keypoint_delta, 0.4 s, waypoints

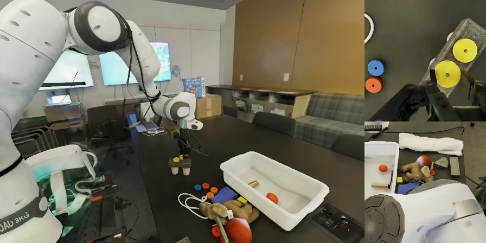R -16 428 725, -12 99 -2, -38 -3 93, 33. Camera 553, -2 30 95, 100 5 0

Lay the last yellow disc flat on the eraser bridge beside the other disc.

R500519510487498527515501466
